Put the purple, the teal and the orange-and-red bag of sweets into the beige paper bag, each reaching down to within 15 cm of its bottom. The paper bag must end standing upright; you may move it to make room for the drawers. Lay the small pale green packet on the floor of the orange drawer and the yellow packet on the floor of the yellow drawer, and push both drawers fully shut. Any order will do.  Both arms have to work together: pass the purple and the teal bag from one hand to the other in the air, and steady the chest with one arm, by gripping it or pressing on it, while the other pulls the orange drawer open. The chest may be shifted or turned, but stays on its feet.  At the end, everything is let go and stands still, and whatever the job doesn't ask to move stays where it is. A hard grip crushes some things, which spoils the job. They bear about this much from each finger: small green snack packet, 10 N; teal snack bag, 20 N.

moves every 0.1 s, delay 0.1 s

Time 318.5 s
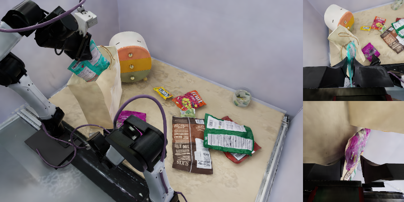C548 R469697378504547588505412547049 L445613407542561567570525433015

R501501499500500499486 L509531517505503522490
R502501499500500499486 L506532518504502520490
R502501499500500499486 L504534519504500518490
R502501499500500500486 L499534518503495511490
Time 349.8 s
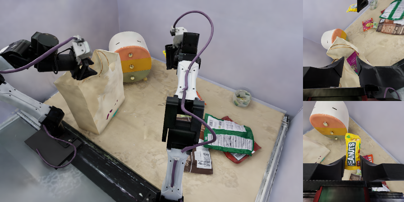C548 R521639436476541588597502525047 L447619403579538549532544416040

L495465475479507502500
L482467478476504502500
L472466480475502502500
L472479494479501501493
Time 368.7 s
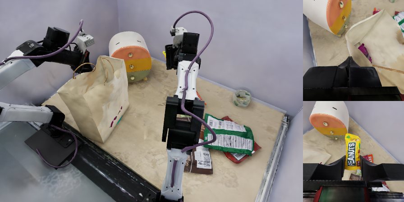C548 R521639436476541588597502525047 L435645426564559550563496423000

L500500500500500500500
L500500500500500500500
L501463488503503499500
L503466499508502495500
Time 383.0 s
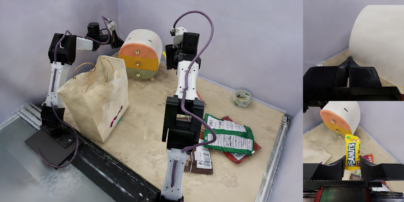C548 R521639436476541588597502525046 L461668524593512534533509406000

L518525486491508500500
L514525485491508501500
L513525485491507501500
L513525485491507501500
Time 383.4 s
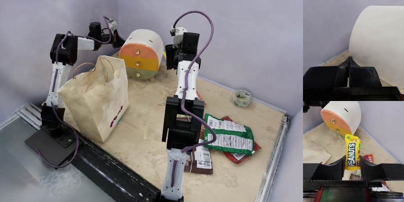C548 R521639436476541588597502525045 L462668525594512533532509406000

L513525485491507501500
L512524485492507501500
L511519487493506501500
L507511490496504501500
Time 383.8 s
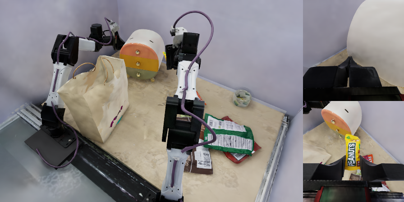C548 R521639436476541588597502525045 L464673522595514528528503404000

L503502495
L499496500
L497495502
L497495502
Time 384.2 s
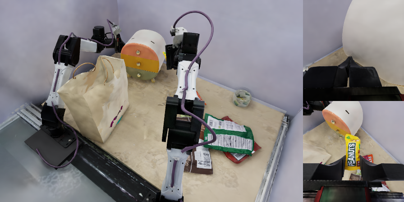C548 R521639436476541588597502525045 L466675520596516525525500403000

L497495502
L497495502
L497495502
L497495502
L498495502
L498495502
L490495501
L482494499
L476493495501498500500
L473490491501496500500
L470483487503491501500
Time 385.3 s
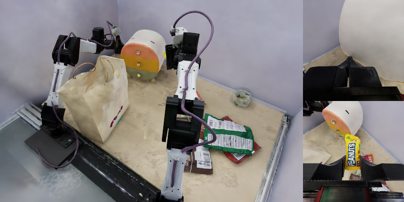C548 R521639436476541588597502525045 L464677516596517522523496403000

L468476484505486502500
L468473479506482503500
L467472479507478504500
L464472477496479500540
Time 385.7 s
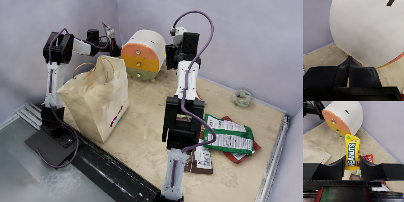C548 R521639436476541588597502525045 L458673504594520529530496405000

L461474475485481494540
L460475471472482488539
L457479465463481485507
L463482459456481482500
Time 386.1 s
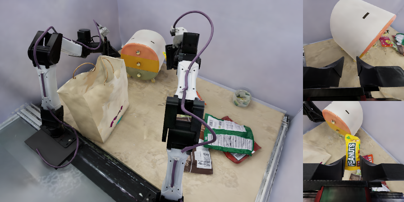C548 R521639436476541588597502525045 L449665493591520537541478412044

L472484453451481480500
L485489452448481478500
L495495454446480477500
L510502462446479475500
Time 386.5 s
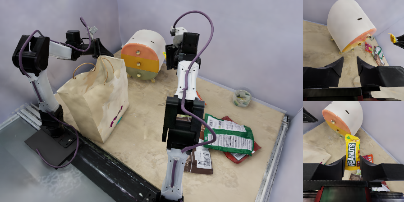C548 R521639436476541588597502525045 L444658477589519541543437435044

L523507469446478474500
L539511479451479472500
L546510490456479472500
L540504503467480475500
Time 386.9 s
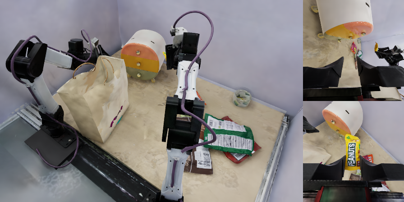C548 R521639436476541588597502525045 L455662464589521541531407480044

L533503514475481478500
L515501519484483485500
L503498521492485490500
L495496520497488494500
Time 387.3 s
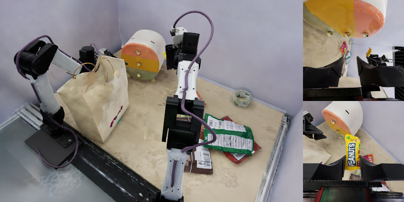C548 R521639436476541588597502525045 L465664464589517543517401503044

L494498517499490497500
L494502515500491498500
L494504514500492499500
L494504512500493500500
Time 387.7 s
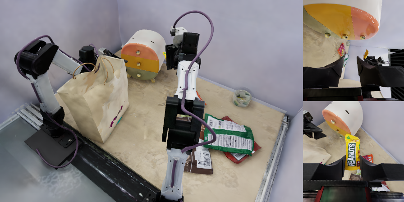C548 R521639436476541588597502525045 L464662466587514547514401504044

L495505509499495500500
L496503506500497500500
L497502504
L497502502
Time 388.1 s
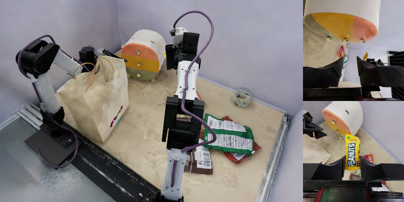C548 R521639436476541588597502525045 L463663468585514551513401505044

hold
hold
hold
hold
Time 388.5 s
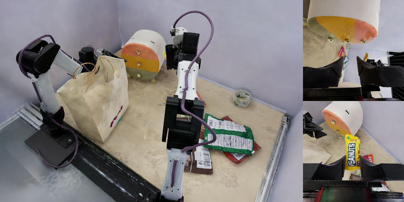C548 R521639436476541588597502525045 L463663468585514552513401505044

hold
L509505506500498500508
L517511513500495500508
L525516519500493500507
L531514523501492500500
L531500524504493498500
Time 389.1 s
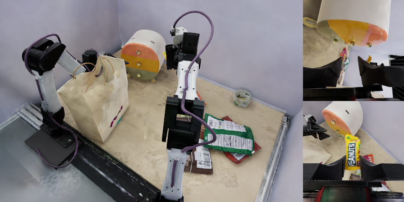C548 R521639436476541588597502525045 L466673471582519554516402510052

L527491525506494497500
L524488523505496497500
L524490521504497497500
L524491518504499498500
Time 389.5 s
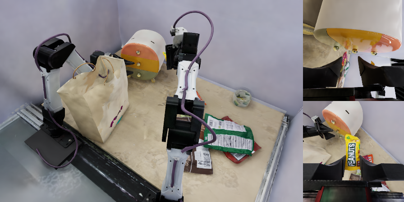C548 R521639436476541588597502525045 L472674477579518559515402509052

L524493515503499498500
L519492510503500498500
L515490507503500498500
L511489504502500498500
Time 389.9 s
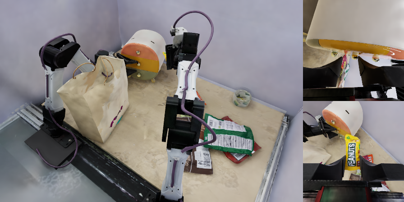C548 R521639436476541588597502525045 L476675481579517560515401508052

L510489503
L510489502
L510489502502501498500
L509491502
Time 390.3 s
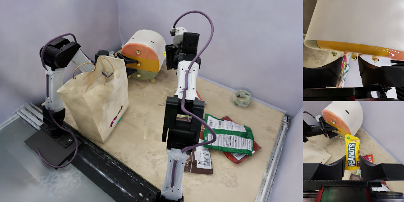C548 R521639436476541588597502525045 L477674481579516560514401507052

L505494503
L501498503
L499499503
L499499502
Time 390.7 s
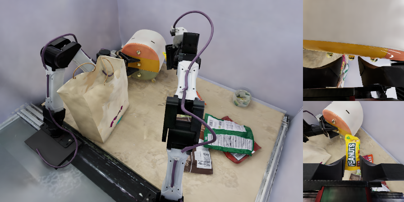C548 R521639436476541588597502525044 L479672481580514559513401506052

L499500502
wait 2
L502499502
L504498504
L506498505
L506498506
L504499504
L501501503
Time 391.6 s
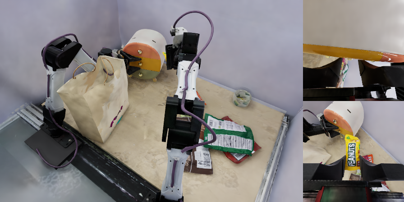C548 R521639436476541588597502525044 L481671482580514558513401506052

L499502502500499501460
L498503501500499501460
L498504501500499501460
L498503499500500501479
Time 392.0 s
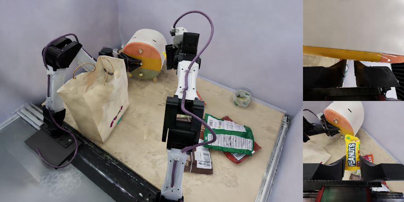C548 R521639436476541588597502525044 L481671482580514559513401506022

L498503499500500501479
L498503499500500501479
L495503501499499501490
L493503502
L486503506498497502490
L480504510498495503490
L471504515497492504490
L462505520496490505490
L455505524495487505490
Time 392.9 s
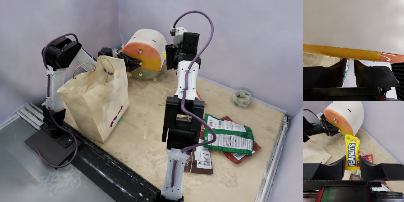C548 R521639436476541588597502525044 L479671484579515560514401506022

L450505526495486506490
L449505526495485506490
L449506525495485507490
L452506522495485507490
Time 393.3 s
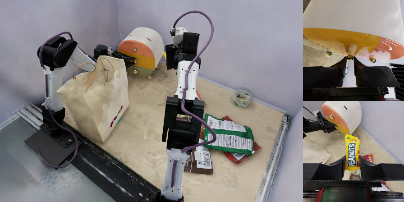C548 R521639436476541588597502525044 L470671490574519565516402511022

L455506520495486506490
L461506517496487506490
L466506514497489505490
L471506510497490505490
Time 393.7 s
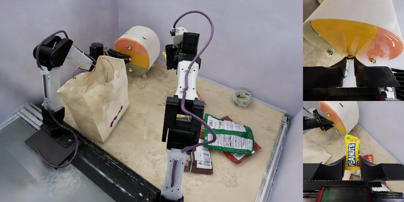C548 R521639436476541588597502525044 L463672493569522569517403514022

L473506506498491504490
L472506501498492504490
L470506497498492504490
L467506492498492504490
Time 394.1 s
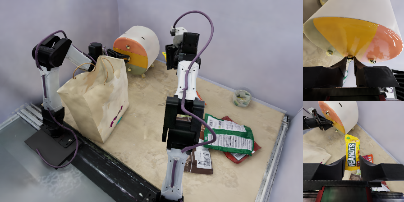C548 R521639436476541588597502525044 L461672493568523569518403515022

L465506489498493504490
L464506486498493503490
L463507484499494503490
L463506481499495503490
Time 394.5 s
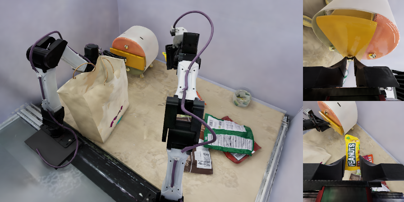C548 R521639436476541588597502525044 L456671488566524571518403516022

L464506478499495503490
L464506476499496503490
L465506475499496502490
L466506475499497502490
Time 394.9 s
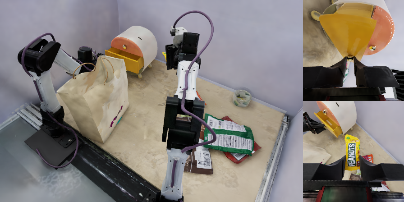C548 R521639436476541588597502525044 L449671481565525572518403517022

L467506474499497502490
L468506475499497502490
L469506475499497502490
L471506477499497502490
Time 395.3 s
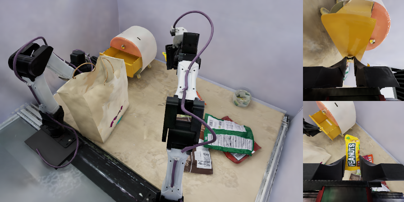C548 R521639436476541588597502525044 L442671473565525572518403517022

L474506479499497502490
L477506481499498502490
L480506483
L483506486
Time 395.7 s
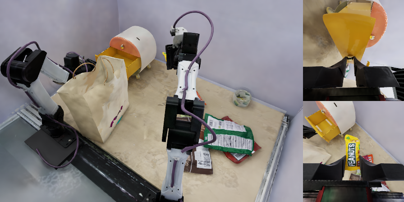C548 R521639436476541588597502525044 L437671468564525573518403517022

L486507489
L489507492
L491506493
L492506494
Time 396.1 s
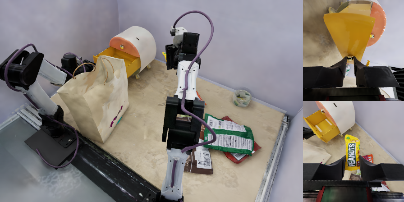C548 R521639436476541588597502525044 L435671467564525573519403517022

L492506494
L493506494
L493506494
L494506495
L495506497
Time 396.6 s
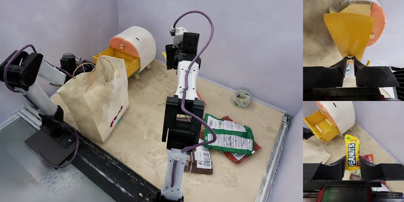C548 R521639436476541588597502525044 L434671466563525574519403516022

L498506497
L499506498
L500506498
L501505498
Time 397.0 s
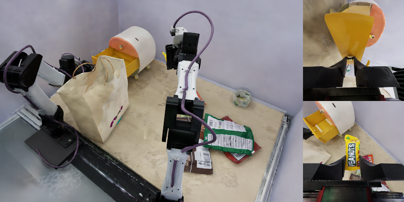C548 R521639436476541588597502525044 L433671466563525574519403516022

L501505498
L501505498
L501505498
L501505498
L501505498
L501505498
L501505498
L501504498
L501504499
L501504499
L501504499
L501504499
L501504499
L501504499
L501504499
L500504499
L500504499
R489493504502499499490 L500504498498500500523
R477486509504497498490 L500503498498500500523
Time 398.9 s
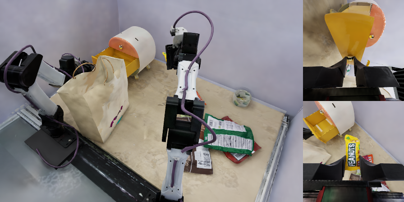C548 R521639436476541588597502525043 L433671466563524574519403516022

R459473517507495496490 L497502494498500500522
R443461525510493494490 L494491492
R437459529510492493490 L489477486504501499500
R440470530508493493490 L485463484506501498500
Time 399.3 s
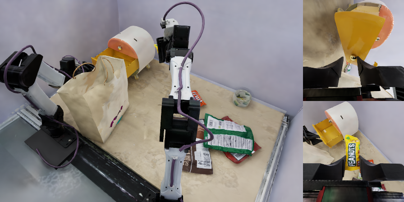C548 R505625441470531590594495533043 L431677463561533572521406525045

R456488525503496493490 L494441482511507499520
R469500521500499494490 L506426480515513499520
R485510513497501495490 L528414484518521499515
R495514508496502496490 L544400492522526498500
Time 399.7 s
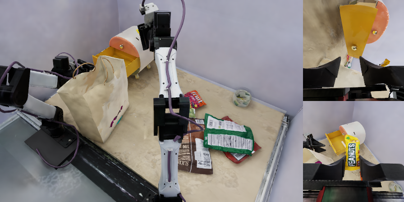C548 R492617447466525590592489538043 L429667456564533570524406523064

R500515504496502497490 L560398500524528496500
R501513504497502498490 L570401502525529494500
R500512505497501498490 L573407503526525492500
R500511505498501498490 L574407503527522490500
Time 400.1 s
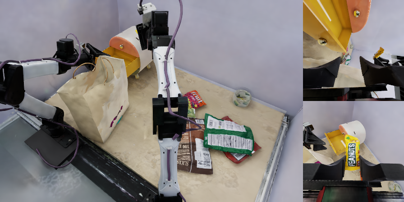C548 R492618447467527590592488537043 L449648457580527553528404506064

R499511504 L571404497528518488500
R499509503 L568400493530514486500
R498506501 L554406491528508485500
R498505501 L542414489526505485500
